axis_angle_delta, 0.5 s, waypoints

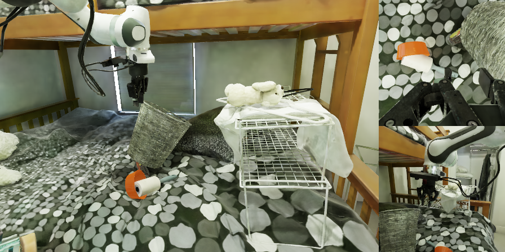R 528 419 373, -3 17 -98, 75 66 9, 41. Camera 193 -470 560, 52 80 -30, 83 -55 -4

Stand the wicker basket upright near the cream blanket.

position: 17.0 -0.5 -7.8; rotation: 0.21 -0.36 0.91 33.0; gripper: 6.2
